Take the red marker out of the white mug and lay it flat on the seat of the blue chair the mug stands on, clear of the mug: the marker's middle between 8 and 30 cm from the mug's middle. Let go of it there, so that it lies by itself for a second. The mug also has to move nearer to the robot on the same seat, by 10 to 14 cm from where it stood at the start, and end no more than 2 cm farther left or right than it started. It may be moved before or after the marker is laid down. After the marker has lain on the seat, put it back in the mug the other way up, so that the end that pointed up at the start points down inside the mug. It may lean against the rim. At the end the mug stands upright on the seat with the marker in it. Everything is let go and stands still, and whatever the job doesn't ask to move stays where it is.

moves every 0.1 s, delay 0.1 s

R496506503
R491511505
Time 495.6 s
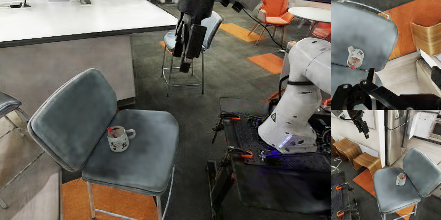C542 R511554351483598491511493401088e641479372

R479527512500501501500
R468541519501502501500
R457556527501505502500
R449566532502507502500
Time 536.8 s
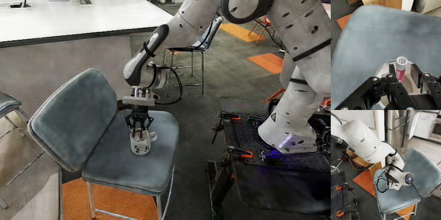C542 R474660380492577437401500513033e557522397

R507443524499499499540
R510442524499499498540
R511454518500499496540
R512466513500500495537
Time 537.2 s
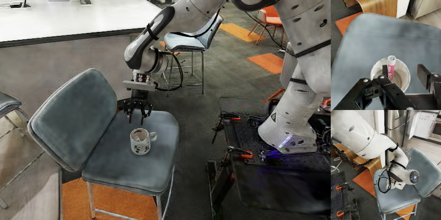C542 R473645388489576436401496513056e562514398

R511480506500500495527
R510489503500500495517
R509496501500500495508
R507499501500500495500
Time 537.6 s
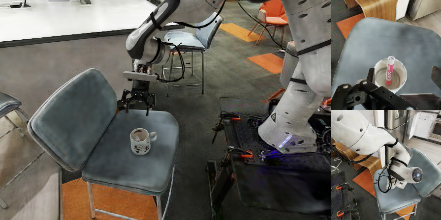C542 R474638390489576436401496513088e566510398

R506499501500500495500
R506499501500500495500
R505499501500500495500
R505499501500500495500
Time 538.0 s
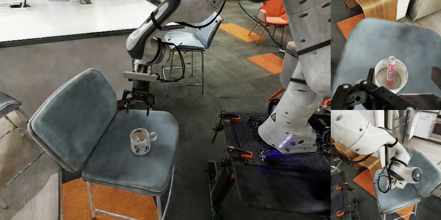C542 R474638390489576436401497513088e566509398

R503498501500500496500
R501498501
hold
R497500500
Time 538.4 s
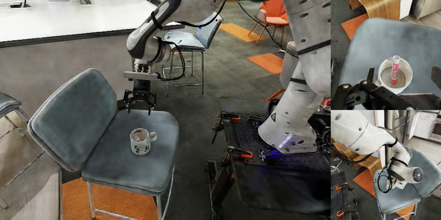C542 R476637390492577436401501513088e566509398

R497501500
R497502499
R498502500
R499502500
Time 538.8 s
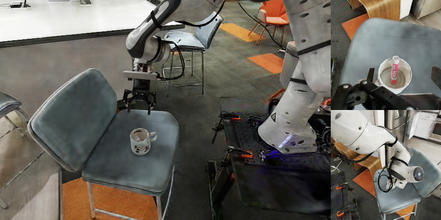C542 R476637390493577436401501513088e566509397

R499502501
R499503501
R499502500
R499502500
R499502500
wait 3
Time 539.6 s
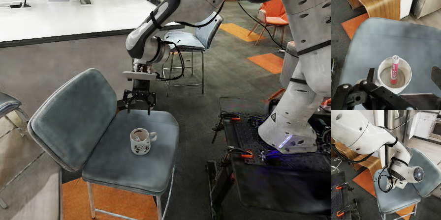C542 R476637390493577436401501513088e566509397

hold
hold
hold
hold
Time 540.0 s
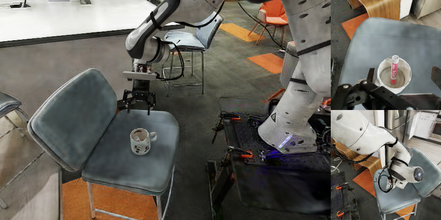C542 R475637390493577436401501513088e566510397

hold
hold
hold
hold
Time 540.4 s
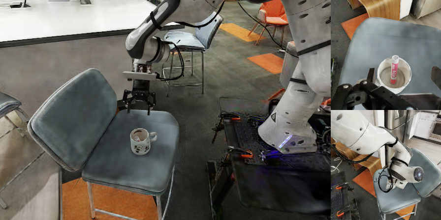C542 R475637390493577436401501513088e566510397

hold
hold
hold
hold
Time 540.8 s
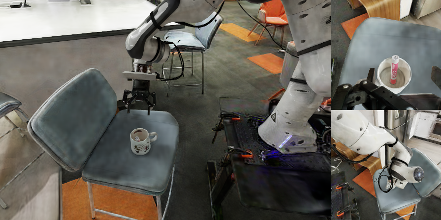C542 R475637390493577436401501513088e566510397

done
